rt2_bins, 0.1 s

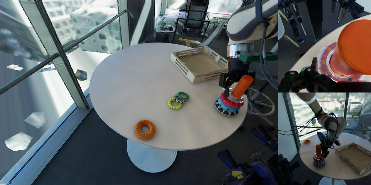R 433 -72 95, -53 22 -82, 39 92 0, 84. Camera 283 505 537, 61 -33 -72, -48 -88 0

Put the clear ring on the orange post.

0 128 128 128 128 128 128 129
